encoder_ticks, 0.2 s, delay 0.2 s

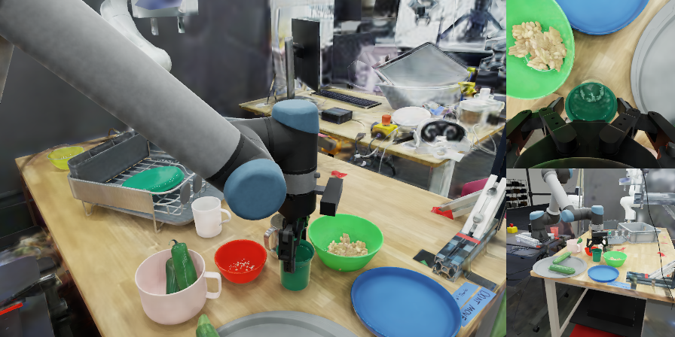R joints -208 -60 107 -136 -90 31, 575 -158 71, 0 1 -100, -86 -50 0, 85. Camera 180 -547 521, 55 72 -42, 77 -63 -5
-324,1361,3261,501,1026,2404,85

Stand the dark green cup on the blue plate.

-325,1360,3265,498,1026,2404,44
